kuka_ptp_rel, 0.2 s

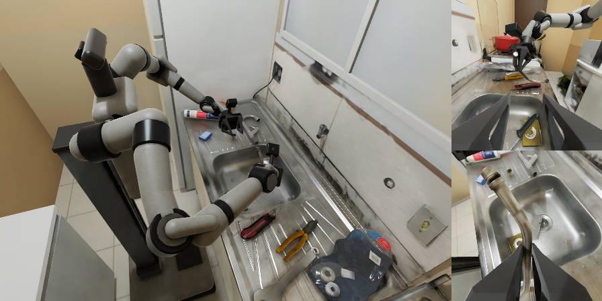R joints -15 70 -20 -123 41 32 -49, 432 -151 174, 15 73 -66, 91 -37 -20, 12. L joints -37 55 -65 -91 60 -32 -60, 405 54 212, 1 -100 0, -100 -1 8, 45. Camera 127 -670 854, 22 68 -70, 95 -30 0

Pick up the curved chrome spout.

R: PTP_REL {A1 3.27, A2 -1.69, A3 0.84, A4 -0.16, A5 2.48, A6 -8.75, A7 -1.74}
R: GRIP(0.0)
L: GRIP(45.3)
